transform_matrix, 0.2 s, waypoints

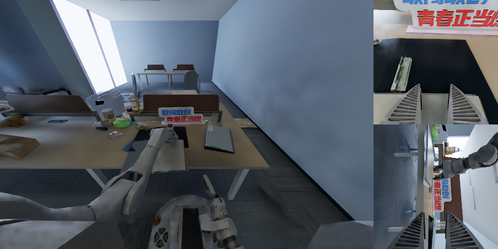R 215 -80 43, 97 25 -1, 1 0 100, 45. L 589 148 29, 71 5 -70, 7 -100 0, 59. Base. Camera -113 23 636, 84 0 -55, 0 -100 0
right matrix: -0.249 0.006 0.969 0.215 0.969 -0.002 0.249 -0.080 0.003 1.000 -0.005 0.043; gripper: 0.045
left matrix: 0.697 0.066 0.714 0.589 0.047 -0.998 0.047 0.148 0.715 0.001 -0.699 0.029; gripper: 0.059
base: 0.000 0.000 0.000

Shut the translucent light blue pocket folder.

right matrix: -0.248 0.006 0.969 0.215 0.969 -0.002 0.248 -0.080 0.003 1.000 -0.006 0.043; gripper: 0.044
left matrix: 0.712 0.066 0.700 0.582 0.047 -0.998 0.047 0.147 0.701 0.000 -0.713 0.026
